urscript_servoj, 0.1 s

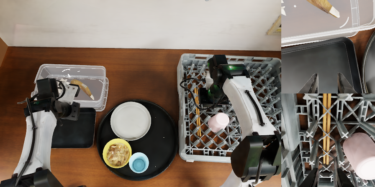R joints 4 110 98 -78 1 6, 364 -223 156, 1 -1 -100, -4 -100 1, 22. L joints 16 87 66 -48 10 22, 335 313 147, 38 -9 -92, -16 -99 3, 24. Camera 35 39 913, 44 1 -90, 2 -100 0
servoj([0.0689, 1.9213, 1.7162, -1.3679, 0.0132, 0.1003]) # right
rq_move(195) # right
servoj([0.2861, 1.5212, 1.1529, -0.8436, 0.1765, 0.3862]) # left
rq_move(190) # left

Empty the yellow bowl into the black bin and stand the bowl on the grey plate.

servoj([0.2404, 1.3439, 0.9954, -0.8073, 0.2742, 0.3910]) # left
rq_move(191) # left
